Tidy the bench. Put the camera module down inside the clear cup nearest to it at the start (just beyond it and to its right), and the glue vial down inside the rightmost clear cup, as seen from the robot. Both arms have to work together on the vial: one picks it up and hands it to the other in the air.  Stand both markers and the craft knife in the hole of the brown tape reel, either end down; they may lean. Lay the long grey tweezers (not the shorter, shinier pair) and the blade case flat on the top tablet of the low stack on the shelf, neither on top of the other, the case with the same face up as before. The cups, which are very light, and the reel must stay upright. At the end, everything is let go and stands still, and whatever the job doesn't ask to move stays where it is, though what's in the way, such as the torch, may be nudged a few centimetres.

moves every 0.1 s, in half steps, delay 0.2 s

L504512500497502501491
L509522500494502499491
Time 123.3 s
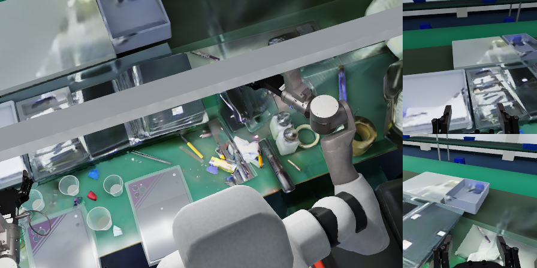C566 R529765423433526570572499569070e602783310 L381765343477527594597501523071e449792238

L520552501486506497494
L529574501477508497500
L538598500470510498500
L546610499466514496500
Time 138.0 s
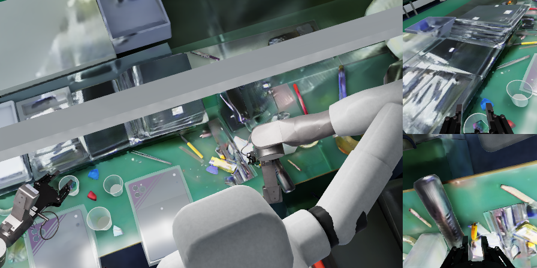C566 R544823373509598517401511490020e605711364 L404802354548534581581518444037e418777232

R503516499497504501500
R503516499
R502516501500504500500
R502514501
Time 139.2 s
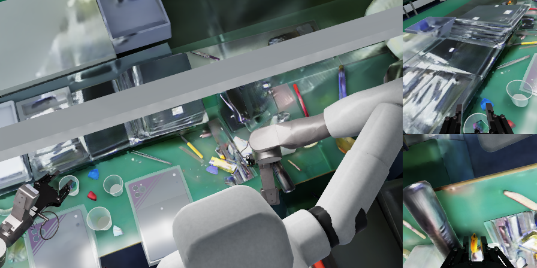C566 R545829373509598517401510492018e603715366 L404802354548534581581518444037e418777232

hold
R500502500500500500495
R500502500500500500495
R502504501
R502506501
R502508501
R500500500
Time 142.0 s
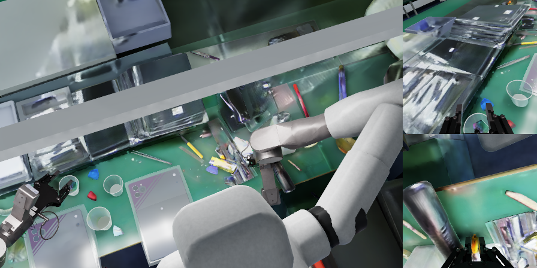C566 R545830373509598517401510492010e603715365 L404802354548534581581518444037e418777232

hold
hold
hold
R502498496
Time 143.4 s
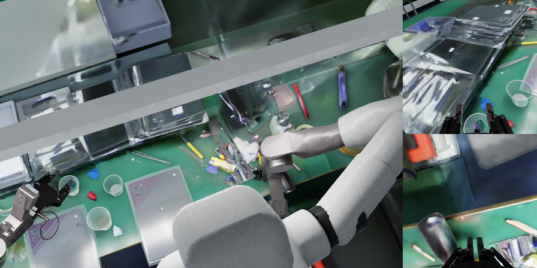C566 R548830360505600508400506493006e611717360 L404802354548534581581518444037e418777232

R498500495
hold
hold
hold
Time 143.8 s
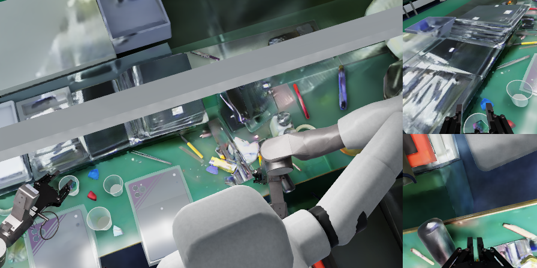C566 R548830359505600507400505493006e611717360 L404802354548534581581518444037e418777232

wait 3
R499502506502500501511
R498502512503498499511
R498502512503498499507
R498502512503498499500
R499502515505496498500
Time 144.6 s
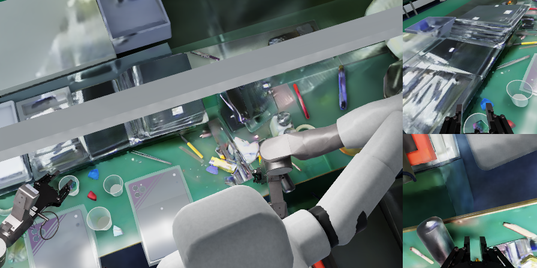C566 R548830360505599508400506492015e610717361 L404802354548534581581518444037e418777232

R497502514504496500500
R498502512505494498500
R497504514508494497500
R498502512506494497500
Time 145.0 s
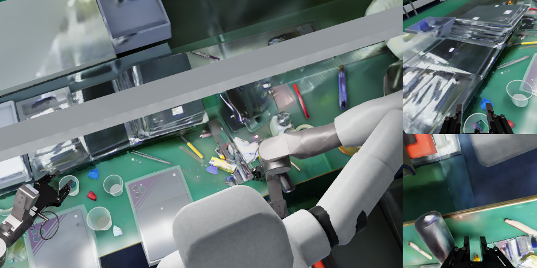C566 R547830363506599512401507490015e608716362 L404802354548534581581518444037e418777232

R501502512506494497500
R498502517510492498500
R499502511508494497500
R500502509506496497500
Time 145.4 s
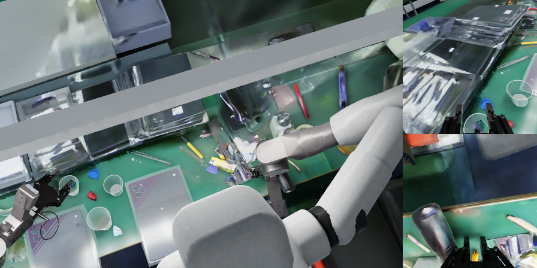C566 R547830366507598518401510486015e606716364 L404802354548534581581518444037e418777232

R498502512505494498500
R499502511505494498500
R499502511
R498502512
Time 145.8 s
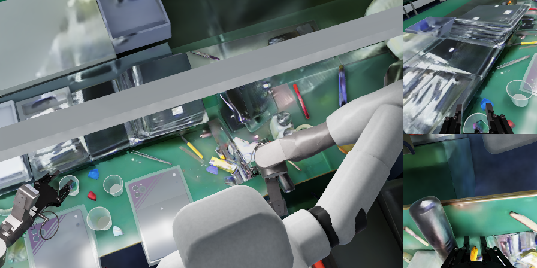C566 R546831368508597523402512483015e604716365 L404802354548534581581518444037e418777232

R498502512
R496500512
R495500513
R495500513
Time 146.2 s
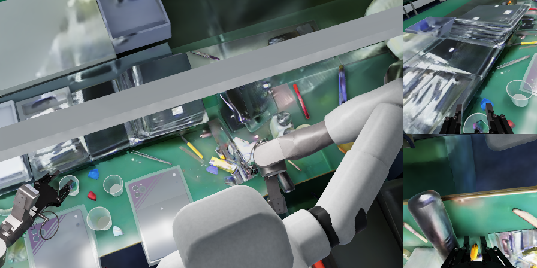C566 R546831370508597523402513482015e603716366 L404802354548534581581518444037e418777232

R494498515
R494498515
R495500513
R498500508
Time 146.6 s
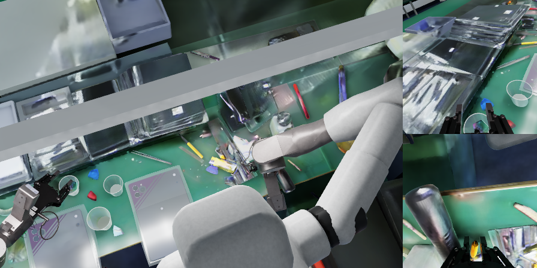C566 R546831372508597523402513482015e602715366 L404802354548534581581518444037e418777232

hold
hold
hold
R498502504499500502485
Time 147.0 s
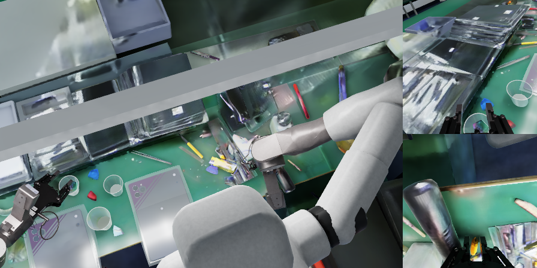C566 R546831373508597523402513482015e602715366 L404802354548534581581518444037e418777232

R498504504500500500485
R500502504500502500491
R502502501500500500491
R502502501500500500491
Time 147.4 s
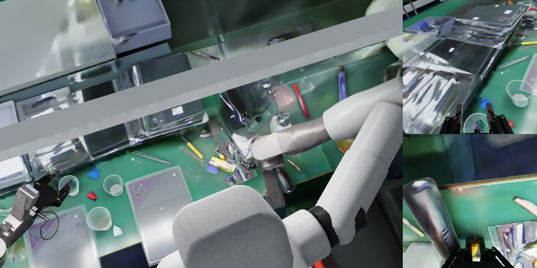C566 R545831374508597523402512483010e602715366 L404802354548534581581518444037e418777232

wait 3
R501496498 L508498502503506504492
R501490498 L516496504506510505492
R495478497499498502491 L536490509513520514495
R488470498498496504491 L554486512518528521500e475482509
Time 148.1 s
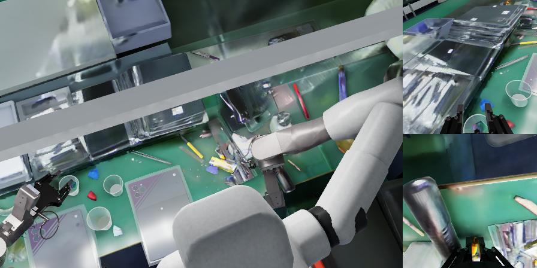C566 R545830374508597523402512483010e603715366 L405801354550533580579521442030e417777233

R471464496497492510491 L574482518521536524500e470480518
R454462492499486515491 L583484518523542530500
R433460490497478523491 L589478524525544529500
R418458489494472529491e525506482 L590476526526542527500e478488547
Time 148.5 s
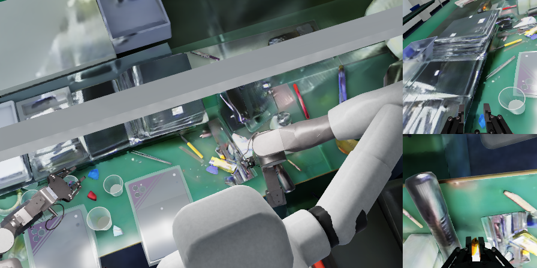C566 R540824372501598521403506476010e606714363 L419798357563532570556544430029e414775237

R410454496496468534491e526510480 L592474527525542529500e474482550
R406456494494466537491 L590480522525544531500
R411452501492466537491 L593474526525544529500
R415450508494464537491 L592476527526542527500e487484568
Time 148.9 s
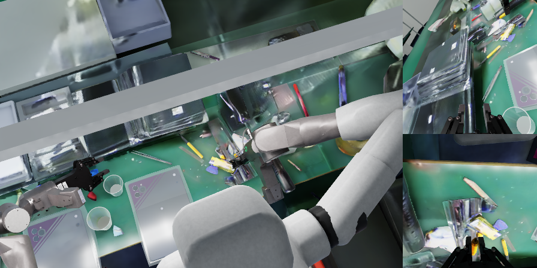C566 R521816369473595512413481454010e610714360 L437794362576536555521566428029e410773248

R416446510497466537491 L590474526528544528500e484476570
R418446507495466536491 L587478523526544532500
R415446503493464535491 L587476523527544530500
R417448500494464533491 L586476522528546528500
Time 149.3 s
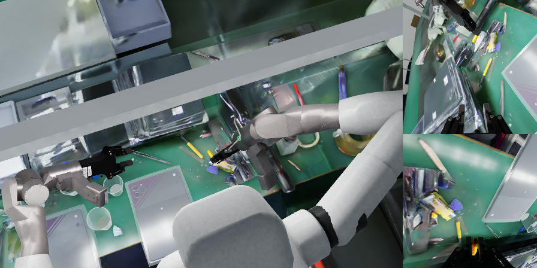C566 R503804369446584496438457435010e609713361 L455790366581545537483579441029e409770262

R427456498496468529491 L573480520526540525500e495462574
R438466497496472525491 L563482517522534523500e492454563
R457480500496482516491 L538494509513524518500
R474488502497490510491 L526494507509516509500
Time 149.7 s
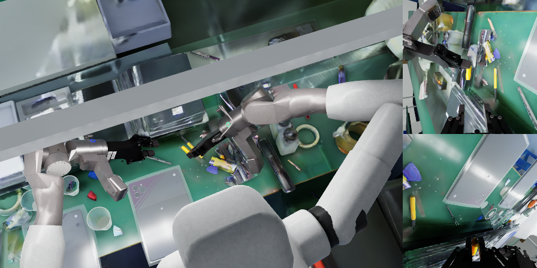C566 R487794368431569478466442425010e602712365 L470787370580555523454582466029e410766276

R488494501499494506491 L510500503504508505500
L506498501e491486504
Le491488500
hold
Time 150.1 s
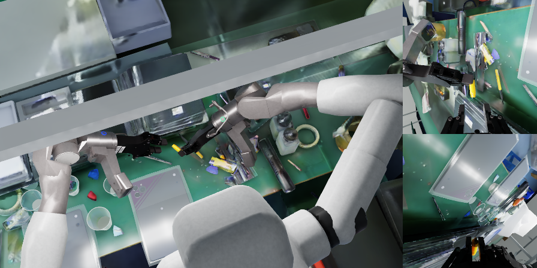C566 R484793368429566473473440425010e599712368 L474786371580557519449582473029e410763280

hold
hold
hold
hold
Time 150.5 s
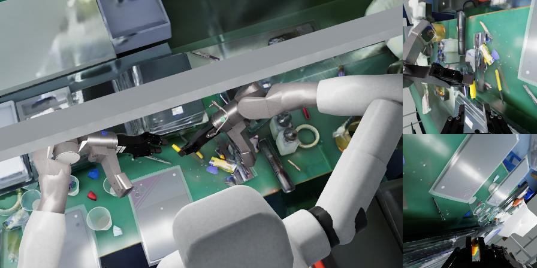C566 R484793368429566473473440425010e599712368 L473786371580557519448581472029e409762281

L505504503
L510508503
L524518506
L534526509e502496510
L537524506e499492511
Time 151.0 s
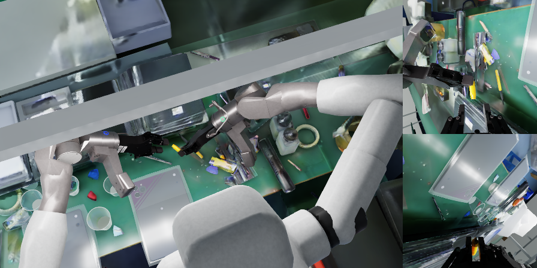C566 R484793368429566473473440425010e599712368 L475788371579558519448581473029e410762281

L526526502496500503500
L517516502
L512508502
L504504500
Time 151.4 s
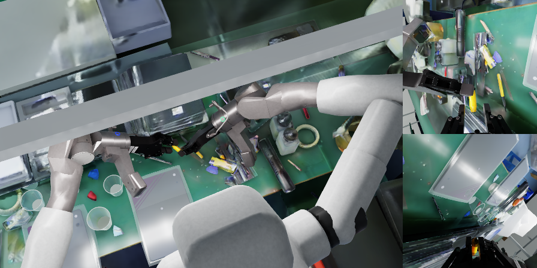C566 R484793368429566473473440425010e599712368 L481792373579558519448581472029e411762283

hold
hold
hold
L502502501500500500471
L502502501500500500471
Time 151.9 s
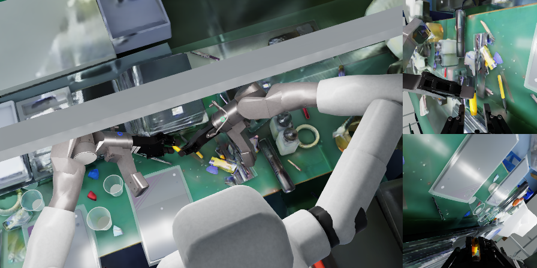C566 R484793368429566473473440425010e599712368 L481792373579558519448581472029e411762283

L502500501500502500485
L500500500500500500489
L500500500500500500489
L501500498500500500489
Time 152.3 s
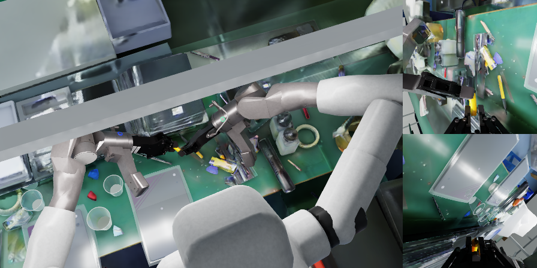C566 R484793368429566473473440425010e599712368 L482792373579558519448581472011e411763283

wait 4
R500500500500500500517
R500500500500500500517
R500500500500500500513
hold
hold
